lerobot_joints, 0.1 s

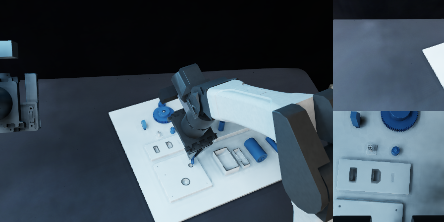R joints 21 106 74 -37 0 -1, 358 -114 50, 35 14 -93, 37 -93 0, 9. L joints -1 74 72 -42 1 1, 338 243 220, 72 -3 -69, -3 -100 0, 74. Camera -119 3 709, 69 -8 -72, -10 -99 1
{"right_j1.pos": 20.8, "right_j2.pos": 105.5, "right_j3.pos": 74.3, "right_j4.pos": -36.7, "right_j5.pos": -0.4, "right_j6.pos": -1.0, "right_grip.pos": 12, "left_j1.pos": -0.7, "left_j2.pos": 73.7, "left_j3.pos": 72.1, "left_j4.pos": -42.0, "left_j5.pos": 1.0, "left_j6.pos": 0.5, "left_grip.pos": 100}

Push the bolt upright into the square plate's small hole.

{"right_j1.pos": 21.4, "right_j2.pos": 105.5, "right_j3.pos": 73.9, "right_j4.pos": -36.8, "right_j5.pos": -0.3, "right_j6.pos": -0.4, "right_grip.pos": 0, "left_j1.pos": -0.7, "left_j2.pos": 73.7, "left_j3.pos": 72.1, "left_j4.pos": -42.0, "left_j5.pos": 1.0, "left_j6.pos": 0.5, "left_grip.pos": 100}
